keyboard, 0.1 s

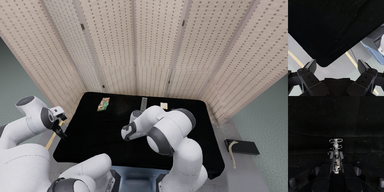R -80 1031 437, -14 99 -1, -99 -15 -7, 10. L -525 752 322, -1 100 -1, 73 0 -68, 85. Camera 1067, 2 76 65, 100 -2 0

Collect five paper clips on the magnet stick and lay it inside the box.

R> f2 w1 x10
